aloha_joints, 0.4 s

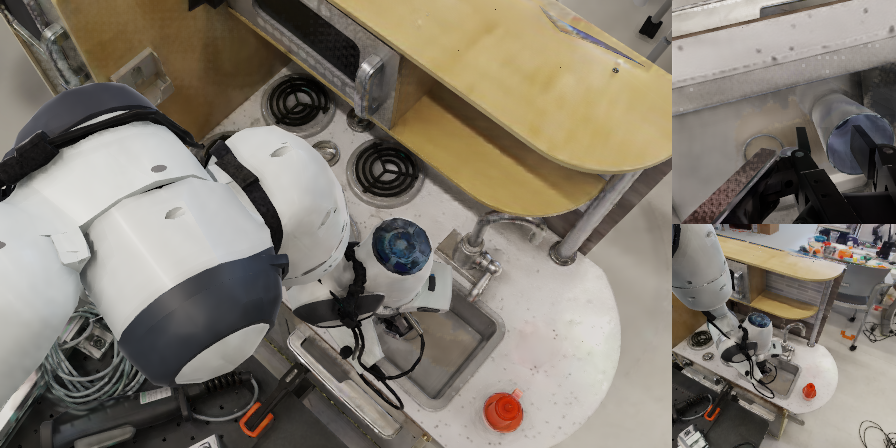R joints -11 59 2 -111 20 170 -23, 537 -96 -4, 1 10 -100, 12 99 10, 36. Camera 267 -284 1062, 29 29 -91, 71 -71 0
[-0.199, 1.037, 0.029, -1.932, 0.349, 2.972, -0.405, 0.41]

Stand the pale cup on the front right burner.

[-0.202, 1.054, 0.031, -1.919, 0.347, 2.981, -0.410, 0.42]
